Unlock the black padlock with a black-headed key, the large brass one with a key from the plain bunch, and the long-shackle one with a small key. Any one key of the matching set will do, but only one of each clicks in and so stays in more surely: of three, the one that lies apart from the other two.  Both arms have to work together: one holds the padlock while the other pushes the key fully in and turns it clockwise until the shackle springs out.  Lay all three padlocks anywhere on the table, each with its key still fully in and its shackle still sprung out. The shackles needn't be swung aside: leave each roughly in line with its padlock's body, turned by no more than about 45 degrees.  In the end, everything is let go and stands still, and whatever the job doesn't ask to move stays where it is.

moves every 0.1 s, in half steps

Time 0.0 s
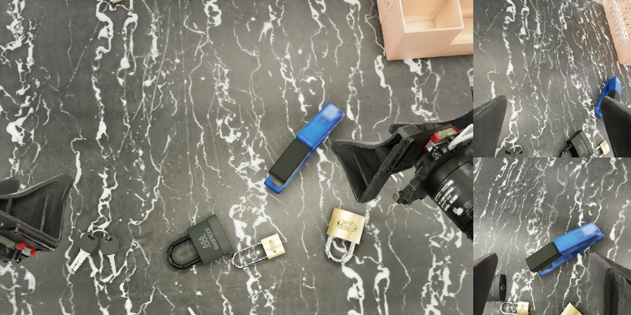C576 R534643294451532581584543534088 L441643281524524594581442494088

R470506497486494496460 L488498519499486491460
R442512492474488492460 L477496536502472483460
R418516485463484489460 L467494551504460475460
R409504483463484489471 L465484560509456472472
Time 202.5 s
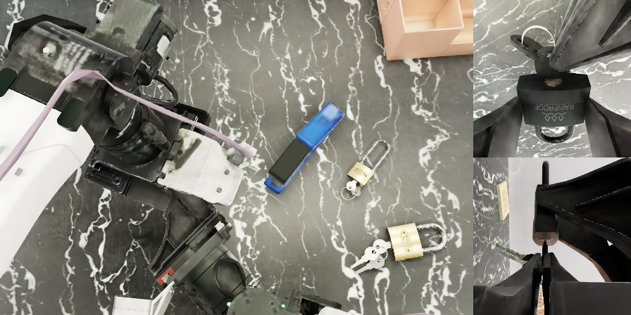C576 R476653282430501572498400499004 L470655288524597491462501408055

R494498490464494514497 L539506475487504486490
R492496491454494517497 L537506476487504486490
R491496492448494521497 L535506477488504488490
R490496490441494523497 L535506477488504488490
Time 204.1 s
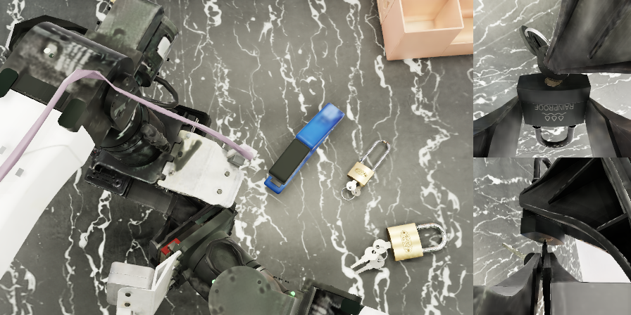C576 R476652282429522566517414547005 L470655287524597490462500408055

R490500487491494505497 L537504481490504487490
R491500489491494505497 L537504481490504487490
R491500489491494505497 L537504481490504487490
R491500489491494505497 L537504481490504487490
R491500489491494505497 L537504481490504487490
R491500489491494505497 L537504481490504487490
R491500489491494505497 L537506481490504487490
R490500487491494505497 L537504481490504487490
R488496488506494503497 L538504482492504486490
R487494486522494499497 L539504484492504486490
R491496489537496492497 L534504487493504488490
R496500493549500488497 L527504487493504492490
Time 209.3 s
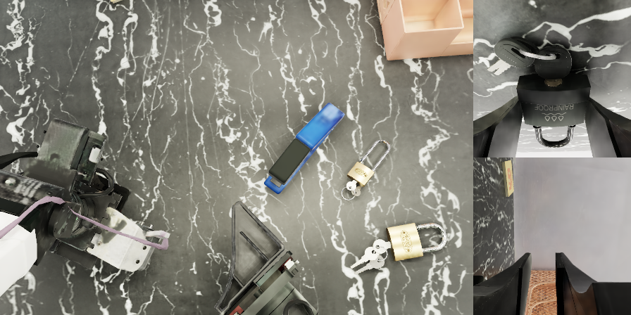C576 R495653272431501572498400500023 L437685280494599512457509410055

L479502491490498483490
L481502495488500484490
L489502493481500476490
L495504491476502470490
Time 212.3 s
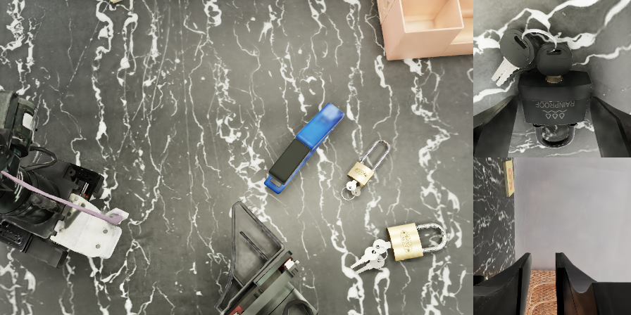C576 R495653272431501572498400500023 L435687277524596489462499408068

L499504498
L499480498
L498454497
L500430496
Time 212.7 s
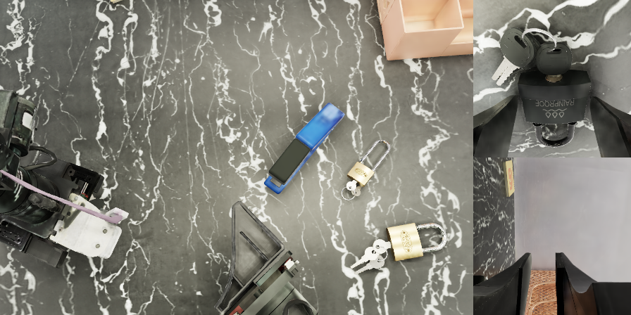C576 R495653272431501572498400500023 L435686277524596488462498408068

L499408498
L500398496
L497398488
L496426481
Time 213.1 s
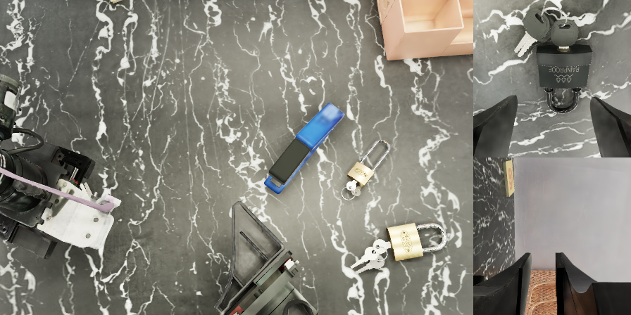C576 R495653272431501572498400500023 L435673279524597491461501408068

L497454479
L497474479
L497482483
L497482490
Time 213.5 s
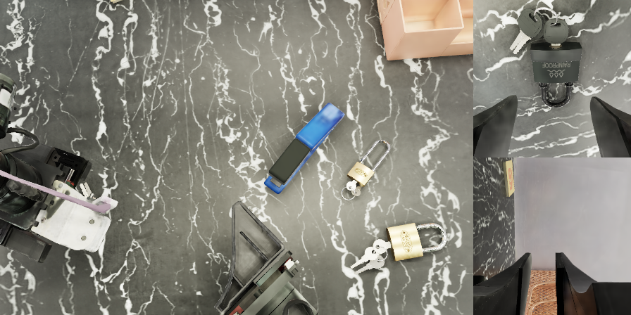C576 R495653272431501572498400500023 L435671277524596488461498408068

L498482492
L497482495
L497484499
L498490501
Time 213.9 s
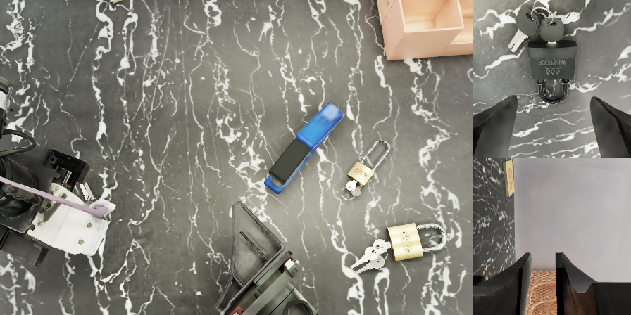C576 R495653272431501572498400500023 L434669277524597489461499408068

hold
hold
hold
hold
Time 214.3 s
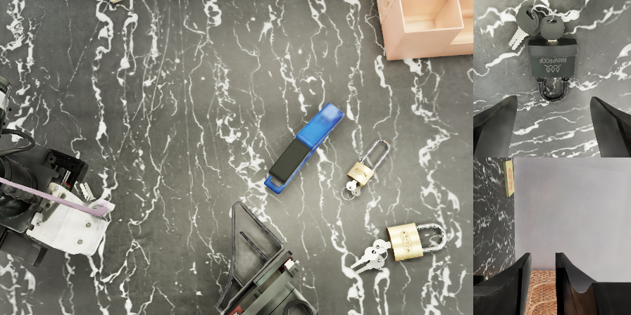C576 R495653272431501572498400500023 L434668277523597489461499408068

hold
hold
hold
hold
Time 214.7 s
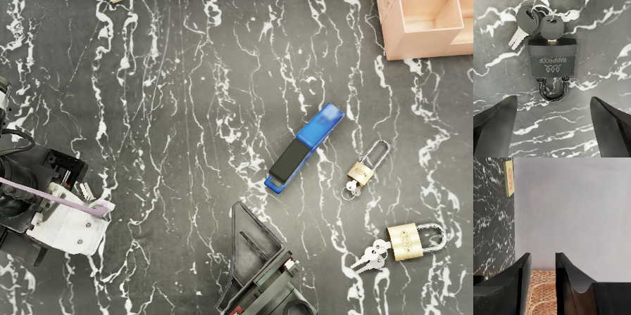C576 R495653272431501572498400500023 L434668277523597489461499408068

hold
hold
hold
hold
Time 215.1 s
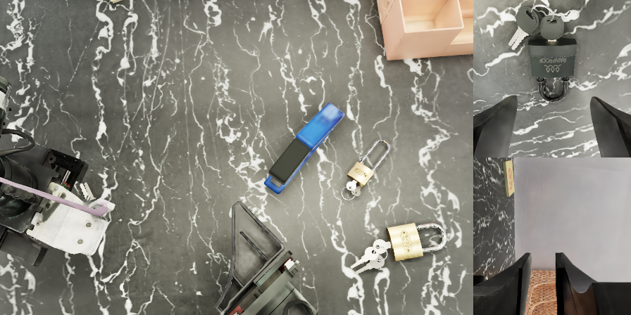C576 R495653272431501572498400500023 L434668277523597489462499408068

hold
hold
hold
hold
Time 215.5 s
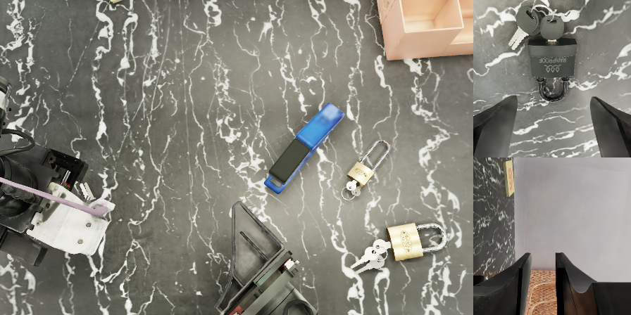C576 R495653272431501572498400500023 L434668277523597489462499408068

done
